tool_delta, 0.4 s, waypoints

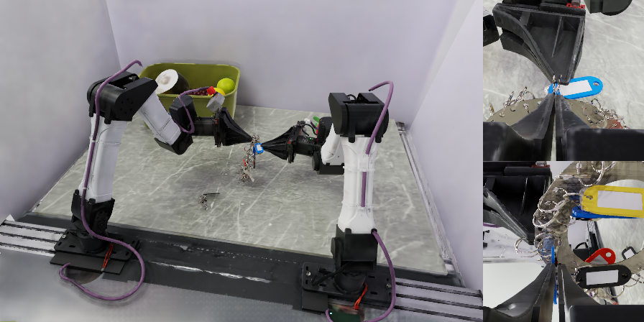R 71 583 804, -93 3 36, 3 100 0, 3. L 16 558 811, 99 -8 -15, -15 1 -99, 2. Camera 705, 0 62 78, 100 0 0

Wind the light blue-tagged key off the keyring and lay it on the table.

R497502519498502502497 L498501480499498496498
